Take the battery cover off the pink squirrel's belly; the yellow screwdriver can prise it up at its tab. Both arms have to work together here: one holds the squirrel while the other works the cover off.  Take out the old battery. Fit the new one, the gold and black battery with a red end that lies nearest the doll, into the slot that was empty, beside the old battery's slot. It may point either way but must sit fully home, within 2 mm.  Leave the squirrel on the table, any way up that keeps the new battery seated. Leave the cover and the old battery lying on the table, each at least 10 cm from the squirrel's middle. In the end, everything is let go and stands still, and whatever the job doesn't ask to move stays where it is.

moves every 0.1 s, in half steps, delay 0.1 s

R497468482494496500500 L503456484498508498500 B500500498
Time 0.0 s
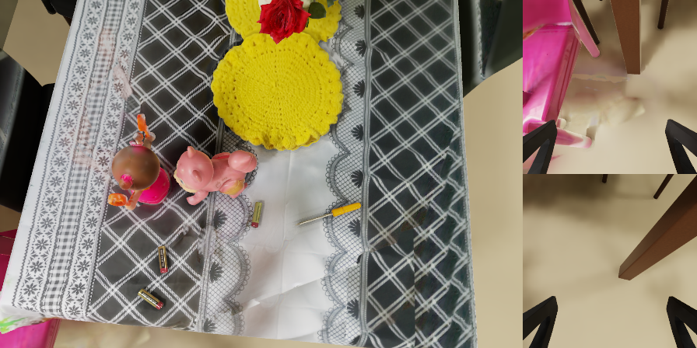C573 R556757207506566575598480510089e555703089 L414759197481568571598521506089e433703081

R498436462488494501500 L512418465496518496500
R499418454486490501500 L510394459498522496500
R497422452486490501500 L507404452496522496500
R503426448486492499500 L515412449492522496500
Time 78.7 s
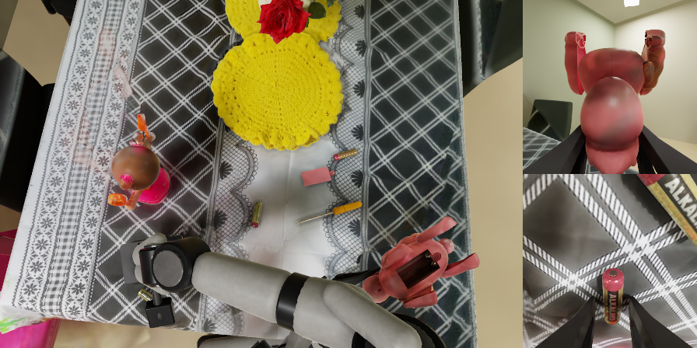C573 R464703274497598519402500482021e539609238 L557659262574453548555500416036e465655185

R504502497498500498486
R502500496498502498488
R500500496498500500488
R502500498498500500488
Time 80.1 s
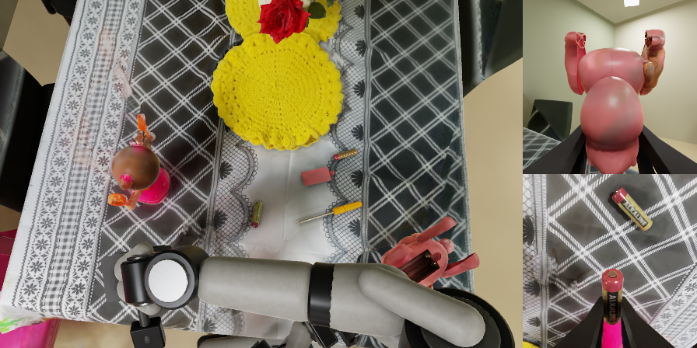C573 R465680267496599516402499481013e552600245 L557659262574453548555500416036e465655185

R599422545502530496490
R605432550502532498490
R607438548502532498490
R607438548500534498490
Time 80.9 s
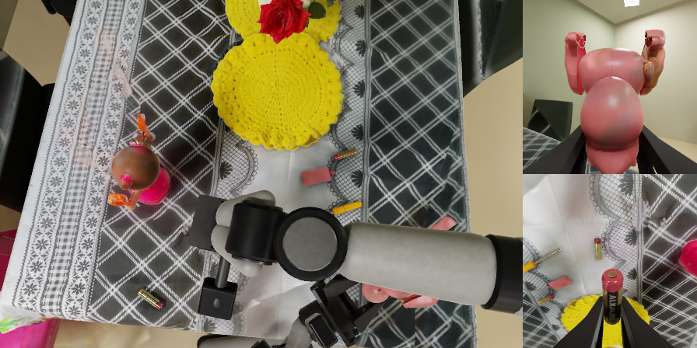C573 R502653280503599515402500522013e585581246 L557659262574453548555500416036e465655185

R602434541500532500490
R602434541502534500490
R591444530500530498490e545446461
R576452520501526496490e533448464
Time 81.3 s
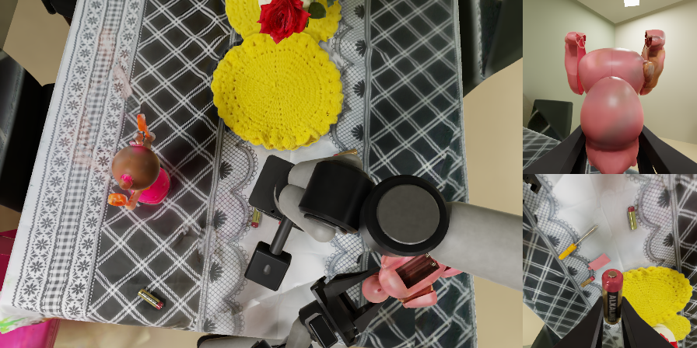C573 R521641287506599513409500542013e598572240 L557659262574453548555500416036e465655185

R569456515501524496490
R547474508500516498490
R551480492499518494490
R559476479497522492490
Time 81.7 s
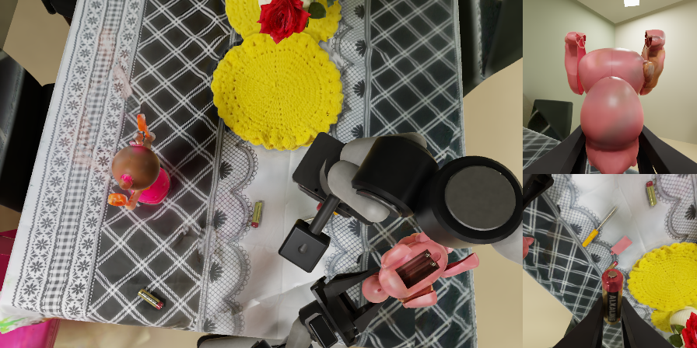C573 R532634289509599511416502553013e603565234 L557659262574453548555500416036e465655185

R570470475497526490490e520450454
R548480488499518494490e506458467
R541480481501516492490
R547482466499520490490
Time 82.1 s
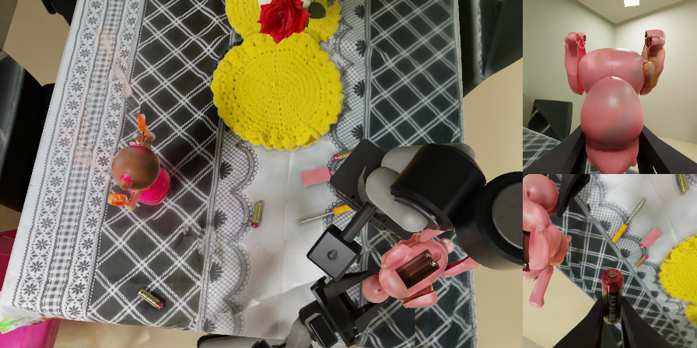C573 R543630284516598507425508565013e607558227 L557659262574453548555500416036e465655185

R557482451496524485490
R564482454496526485490
R560482453496526487490
R559482451496526487490e503458448
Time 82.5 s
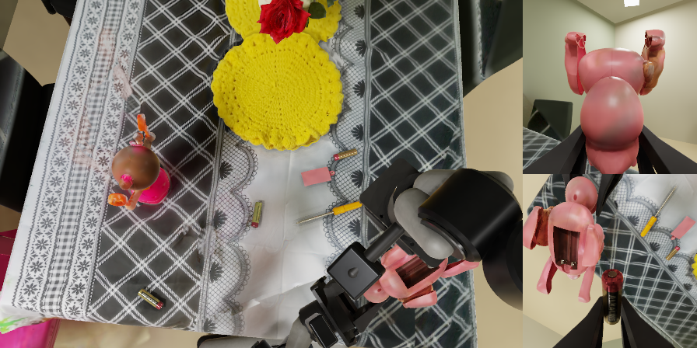C573 R553627275525597501435516574013e609554221 L557659262574453548555500416036e465655185

R538488471497516492490e491462461
R529504481501512492490
R530520486503512492490
R535532476499514492490
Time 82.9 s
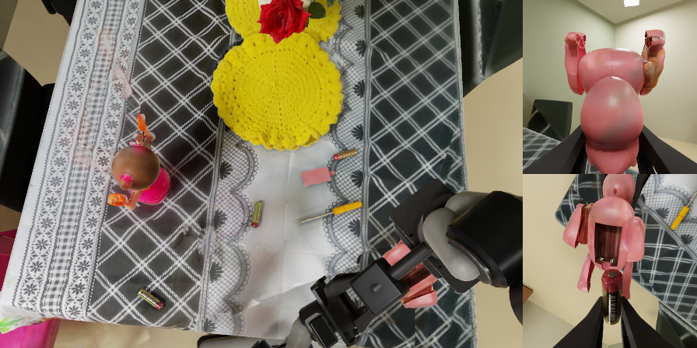C573 R562629267532595494447523581013e610549214 L557659262574453548555500416036e465655185

R527522481501510494490
R517520494502506496490e491490495
R508522501e484490500
R501518504
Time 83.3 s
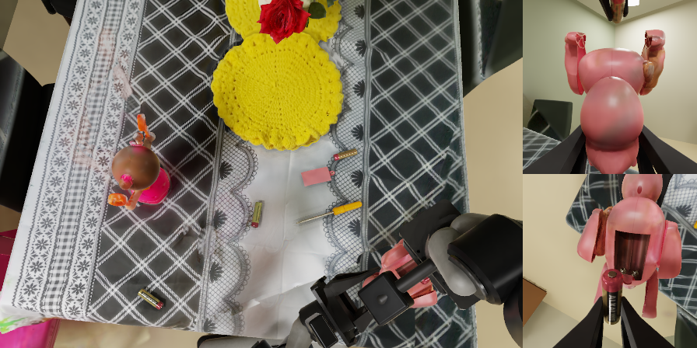C573 R566633264533594491451525584013e610549213 L557659262574453548555500416036e465655185

R500514504
R504516500
R504516502
R504514500
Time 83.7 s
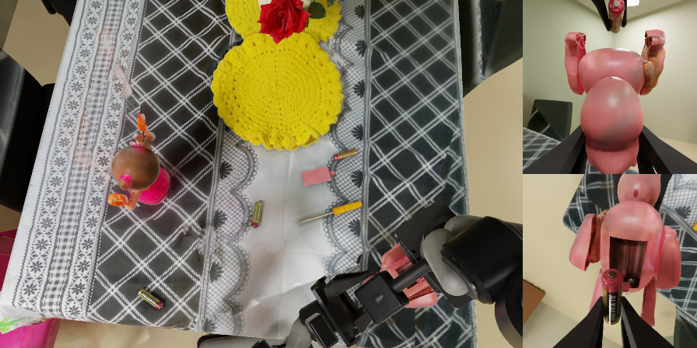C573 R565636265533594492450524583013e609548214 L557659262574453548555500416036e465655185

R506512503e488492500
R506512503e486490500
R501504504
R500498504
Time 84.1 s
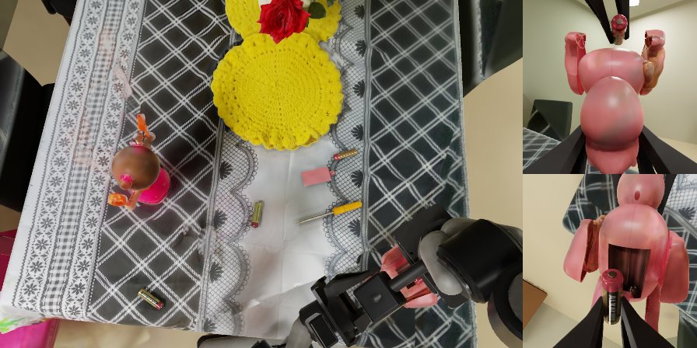C573 R566639264533594492451525584013e607548215 L557659262574453548555500416036e465655185

R502498502
R504498502
R504498502
R504500502
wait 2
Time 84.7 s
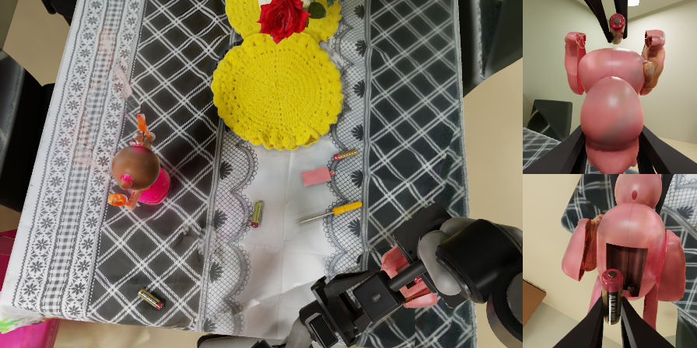C573 R566639265534594492451524584013e607548215 L557659262574453548555500416036e465655185

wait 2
R502512500498502502490
R504524499
R504526497496504501490
R502518496
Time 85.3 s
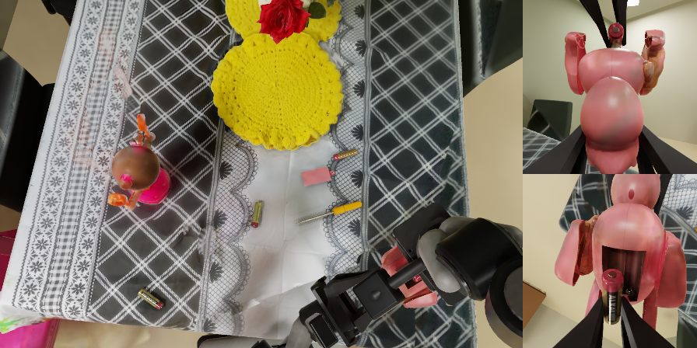C573 R566641265533594491452525584013e607549216 L557659262574453548555500416036e465655185

R500512500
R500510500
R502512500
R498508498
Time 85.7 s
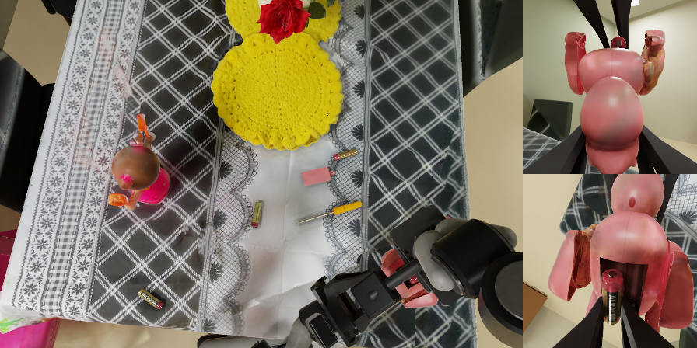C573 R566644265532594490452525584013e607550217 L557659262574453548555500416036e465655185

R495504493
R489502491
R489502489
R491502491
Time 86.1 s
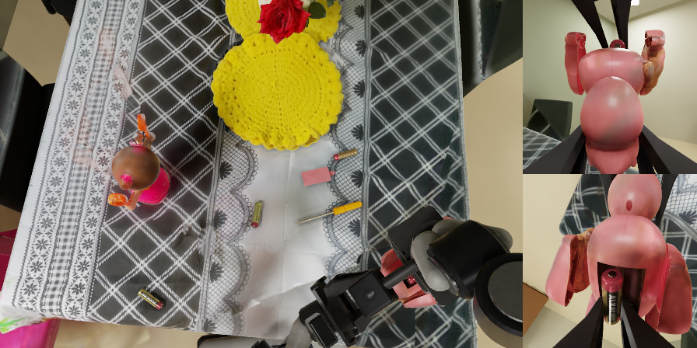C573 R566644264533594490453525585013e606550218 L557659262574453548555500416036e465655185

R495500493
R497500496
R497500496
R497500494
R497500496
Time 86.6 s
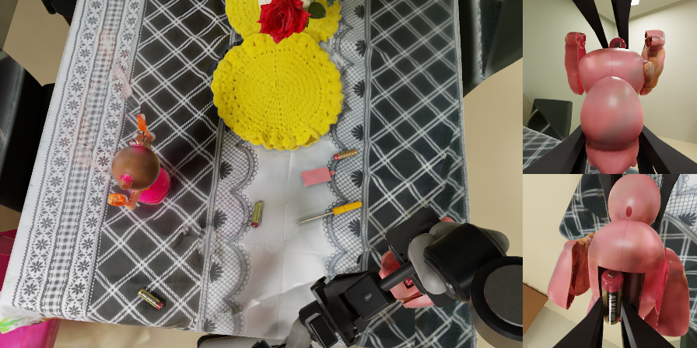C573 R565645264533594491453525585013e606550218 L557659262574454548554500416036e465655185

R497500496
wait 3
R498500498500498500514
R498500498500498500507
R498498500500500500506
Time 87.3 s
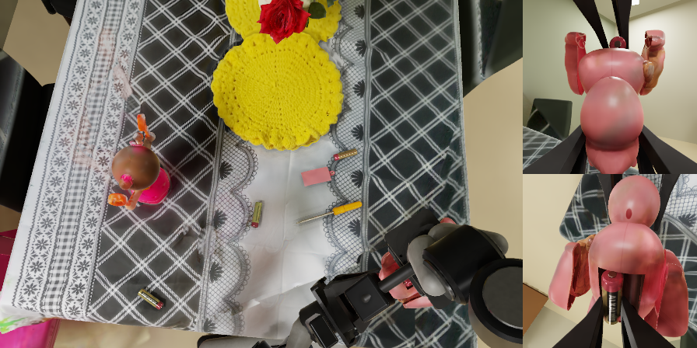C573 R565645264532594491453524585017e606550218 L557660261574454548554500416036e465655185

hold
hold
hold
R498490500
R496482501
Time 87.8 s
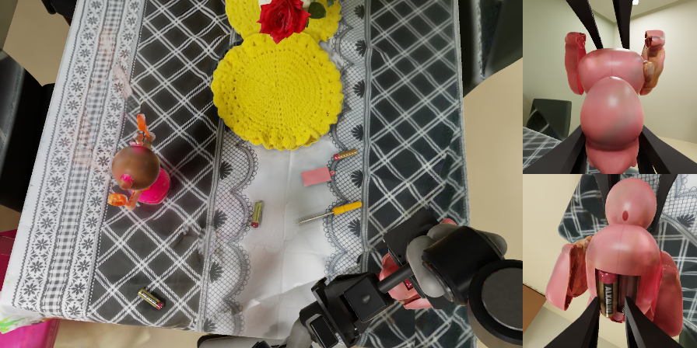C573 R565645263533594490453525584020e607550217 L557660261575454548554500416036e465655185

R496482501504500515500
R495482507510500530500
R501484508512504536500
R505484511512508536500
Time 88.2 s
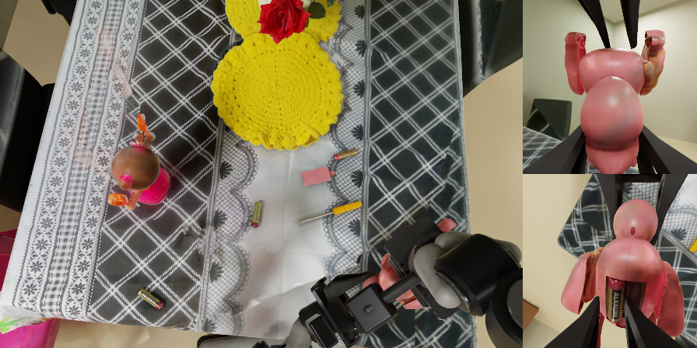C573 R563643262522597491449519584020e610550214 L557660261575454548554501416036e465655185

R501488506509504523481
R505492509505502509481
R503494510504500501493
R499494510
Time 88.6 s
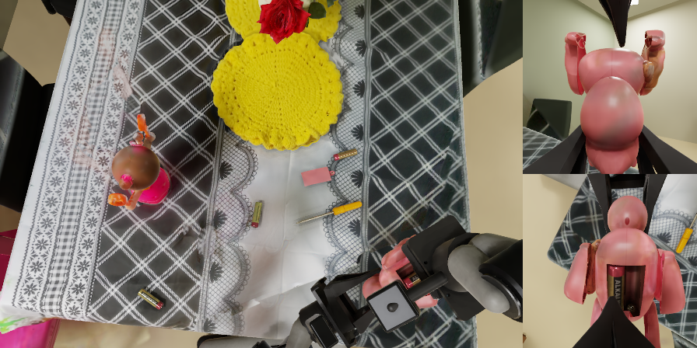C573 R564642262509599494451510586000e616551208 L557660261575454548554500416036e465655185

R501494510
R501494510
R501494508
R501496506
R501498504
